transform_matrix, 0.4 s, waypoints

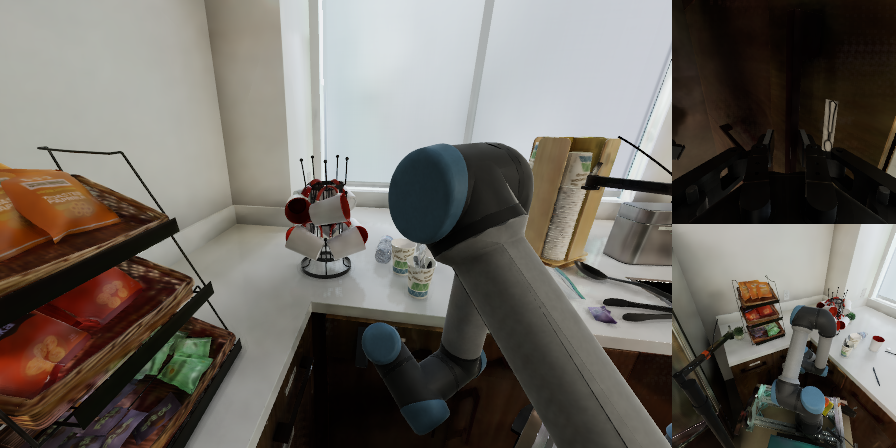R 475 -136 -110, 19 -63 -75, 41 -64 65, 25. Camera 203 411 504, 64 -69 -34, -74 -68 0
matrix: 0.891 0.410 0.195 0.475 0.434 -0.641 -0.633 -0.136 -0.135 0.649 -0.749 -0.110; gripper: 0.025

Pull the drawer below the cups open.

matrix: 0.890 0.413 0.193 0.455 0.435 -0.644 -0.629 -0.104 -0.136 0.644 -0.753 -0.112
